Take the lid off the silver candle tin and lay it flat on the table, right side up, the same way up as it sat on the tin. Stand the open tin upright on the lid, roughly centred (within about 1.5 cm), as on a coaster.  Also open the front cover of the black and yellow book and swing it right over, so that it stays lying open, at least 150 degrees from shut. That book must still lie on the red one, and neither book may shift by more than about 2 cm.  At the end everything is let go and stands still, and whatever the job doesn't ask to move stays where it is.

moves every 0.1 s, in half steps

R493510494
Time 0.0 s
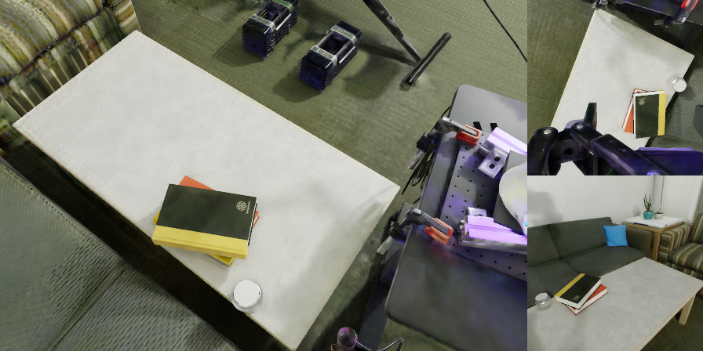C562 R566575383497599485475485404089e658504314

R489520487
R471550468502502500500
R452574451504504501500
R432606430504506499500
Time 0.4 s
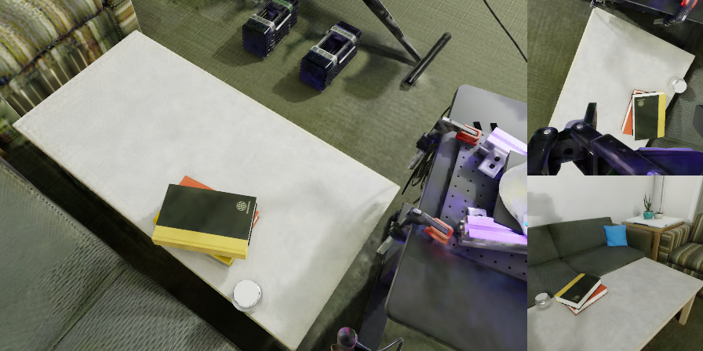C562 R563582379498599486474486404089e657504314

R422626415504508499500
R417638410504508499500
R417644408506508499500
R417644408506510499500
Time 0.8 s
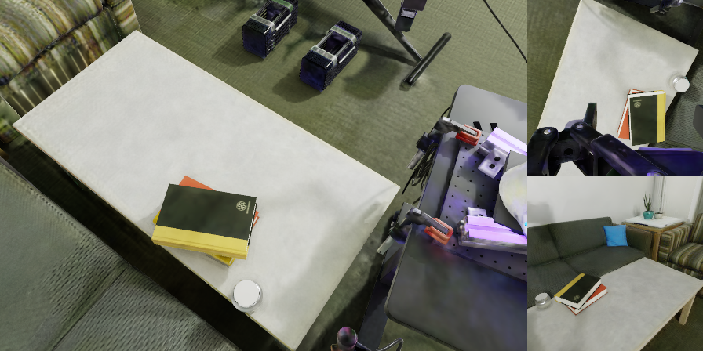C562 R551602366498599488472488405089e652502316

R417642410504510499500
R417642410504510499500
R416642412504510499500
R414644411504510499500
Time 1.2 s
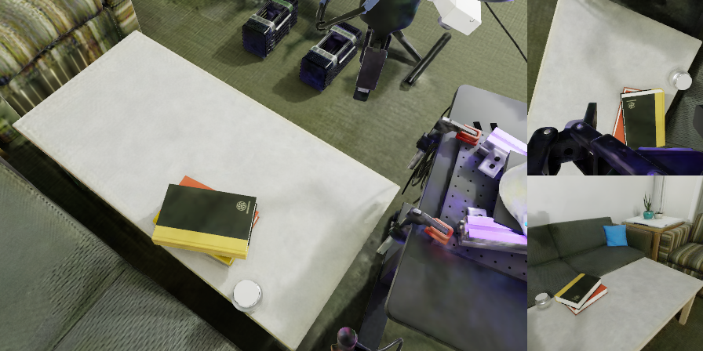C562 R539622353498600491469491405089e638499320

R412646411504510499500
R412646411502510499500
R411648410502510499500
R406648412503510497500
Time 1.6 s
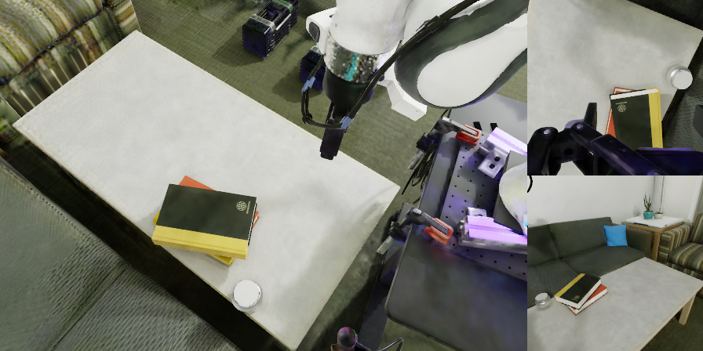C562 R530640341498600494466494406089e619498324

R400648410503510497500
R398652412503508497500
R396654411503508497500
R398656412505508497500
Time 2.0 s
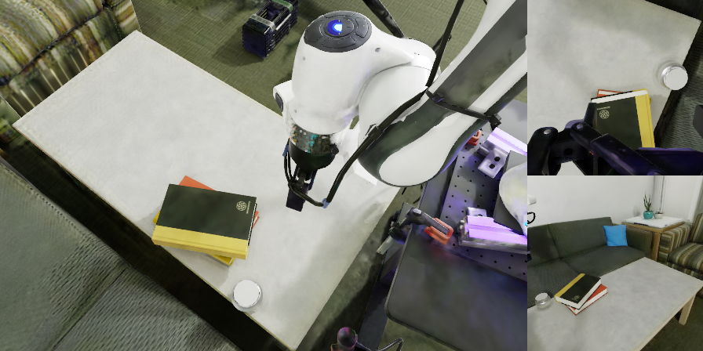C562 R517662325499600496462495407089e590508326

R395658413505508497500
R397658415506508499500
R396660419506508499500
R399664424508508500500
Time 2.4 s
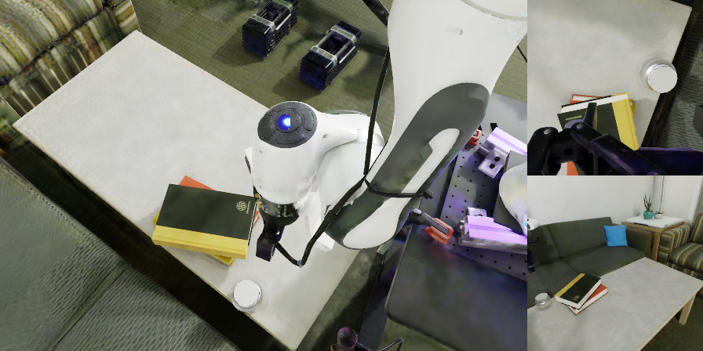C562 R506683311500600497459497409089e569524320

R402670429508508500500
R410676439506506499500
R417684445506504501500
R426676457
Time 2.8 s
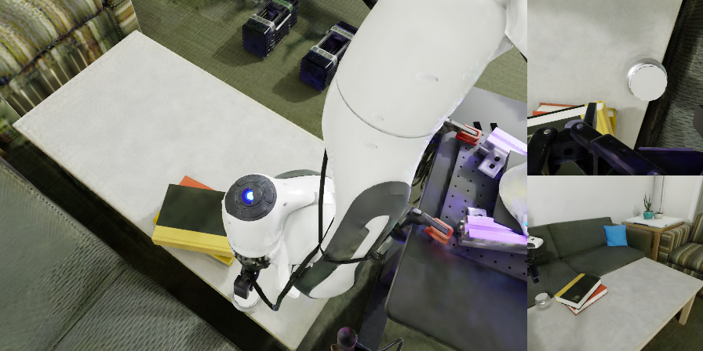C562 R496706300502600499457500410089e555545312

R436666466
R448630477
R456596485
R465556493
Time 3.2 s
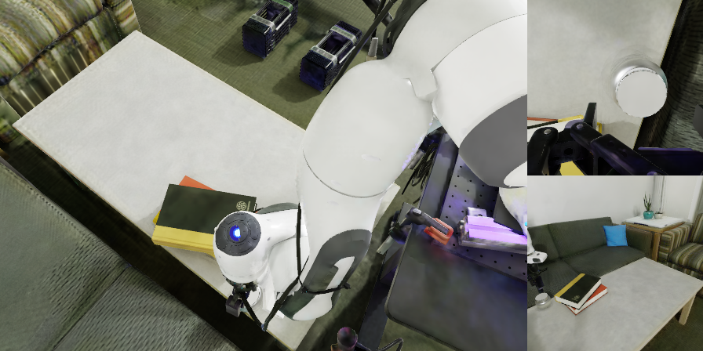C562 R492723297502600499457500410089e550562308

R472528497
R479510501
R485504501
R494502501
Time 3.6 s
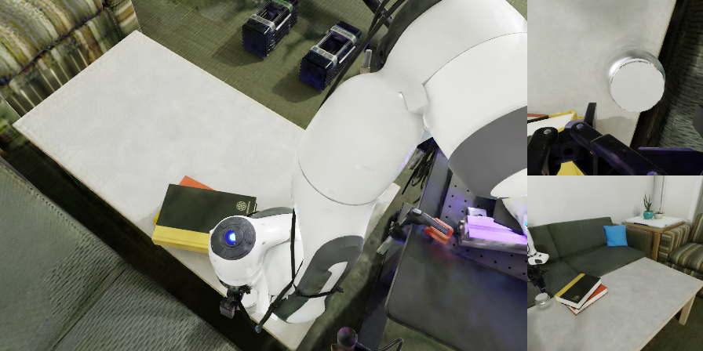C562 R488726296500600500457500410089e549566308

hold
R504504501
R506504501
R503502503
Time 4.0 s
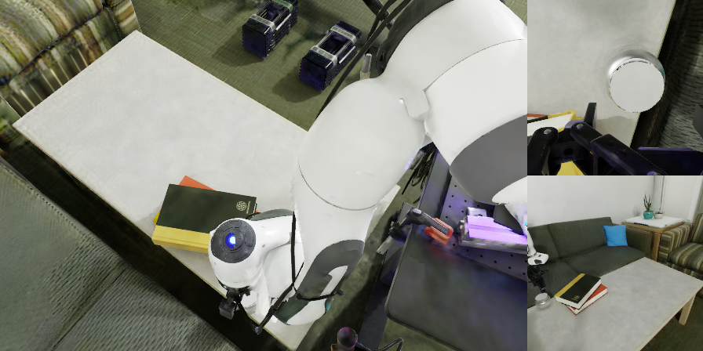C562 R488727296500600500456500410089e549567307

hold
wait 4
R504506499
R506516499
R507532498
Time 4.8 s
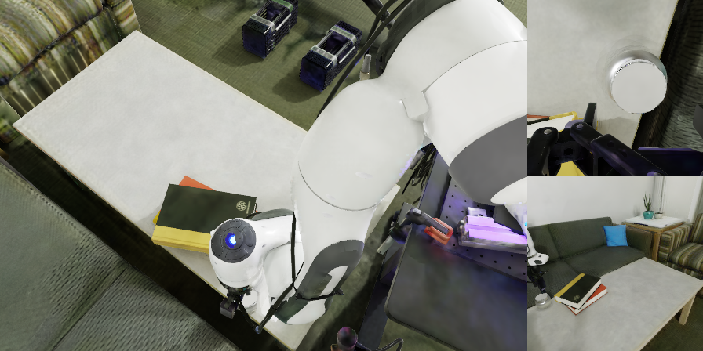C562 R488728296500600501456501410089e549568307

R507544498
R505550495
R501542494
R498538493
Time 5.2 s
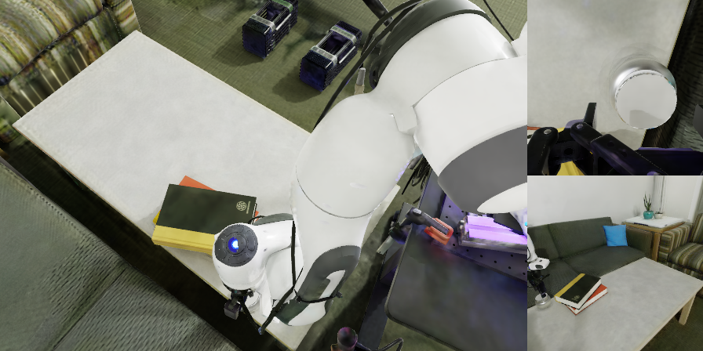C562 R490734297502600501456502410089e548572307

R493530494
R493526494
R493524494
R493520494
